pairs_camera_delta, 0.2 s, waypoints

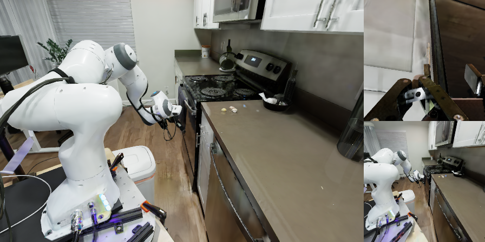R 4 63 1240, 46 66 59, -41 -43 80, 50. Camera 458, 0 -88 -47

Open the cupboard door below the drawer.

position x=+32 y=+5 z=-1 rotation rx=+1.1 ry=+2.9 rz=-1.3 grip=+1
